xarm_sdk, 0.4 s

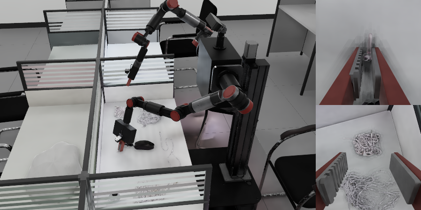R 495 -216 246, 40 -10 -91, -26 -97 -1, 46. L 568 151 14, 25 20 -95, 62 -78 0, 9. Camera 500 1558 1275, -9 -82 -56, -99 11 0
right.set_servo_cartesian([495.4, -215.7, 246.4, -179.3, -24.1, -15.3])
right.set_gripper_position(555)
left.set_servo_cartesian([568.1, 151.0, 14.3, 180.0, -19.0, 38.4])
left.set_gripper_position(110)

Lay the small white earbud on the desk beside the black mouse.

right.set_servo_cartesian([495.6, -215.9, 246.3, -179.3, -24.0, -15.4])
right.set_gripper_position(562)
left.set_servo_cartesian([561.8, 153.7, 57.9, 180.2, -18.9, 38.4])
left.set_gripper_position(0)
